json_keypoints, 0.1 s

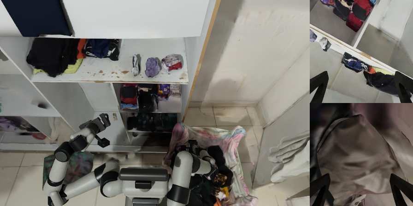R 373 -335 -608, 28 17 -94, 96 2 29, 83. L 279 240 91, 80 -4 -60, -27 86 -43, 89. Camera -137 -41 920, 53 1 -85, 2 -100 0
{"right": {"points": [338.8, -355.4, -494.5, 323.5, -336.3, -622.8, 422.2, -333.9, -592.7]}, "left": {"points": [182.6, 245.4, 162.7, 263.9, 287.3, 67.7, 293.6, 193.0, 114.5]}}

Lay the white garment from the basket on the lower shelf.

{"right": {"points": [341.1, -349.4, -505.3, 323.8, -329.6, -633.6, 424.5, -327.2, -603.8]}}
